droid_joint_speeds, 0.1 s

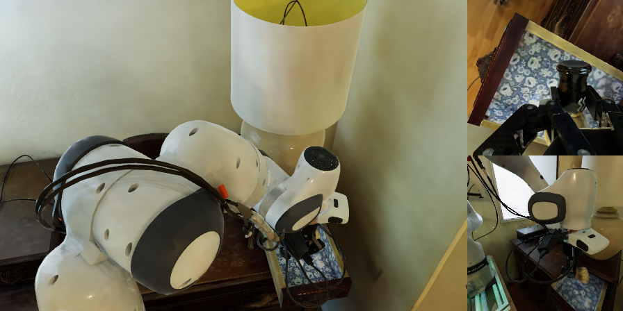R joints -29 -1 -24 -142 11 145 1, 305 -384 139, 12 1 -99, 87 48 11, 35. Camera -265 -119 1018, 72 -14 -68, -18 -98 0

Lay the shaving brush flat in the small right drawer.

[-0.09, 0.46, 0.14, 0.03, 0.50, 0.32, -0.44, 0.85]
